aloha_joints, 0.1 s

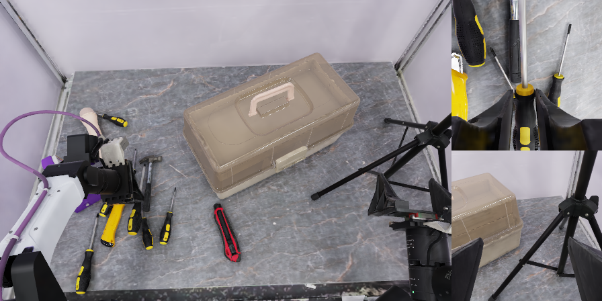R joints 31 15 29 -4 39 -5, 223 -293 305, 98 -14 13, -14 -99 -2, 89. L joints 5 90 57 -41 21 -1, 296 268 68, 29 -34 -89, 0 -93 36, 21. Camera 28 37 842, 45 0 -89, -3 -100 -1
[0.088, 1.574, 0.999, -0.710, 0.369, -0.010, 0.24, 0.541, 0.262, 0.504, -0.070, 0.684, -0.083, 1.00]

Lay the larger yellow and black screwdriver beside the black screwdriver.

[0.165, 1.413, 0.864, -0.686, 0.416, 0.051, 0.00, 0.541, 0.262, 0.504, -0.070, 0.684, -0.083, 1.00]
